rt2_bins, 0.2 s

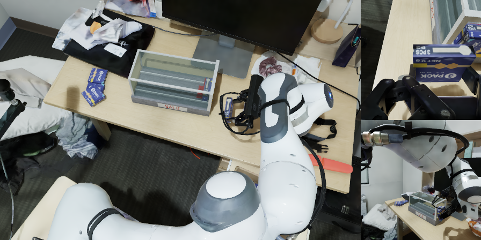R 580 -179 146, -3 68 -73, 97 18 13, 65. Camera 49 -212 1122, 39 17 -90, 40 -92 0

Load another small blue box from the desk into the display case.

0 149 130 124 138 135 124 67
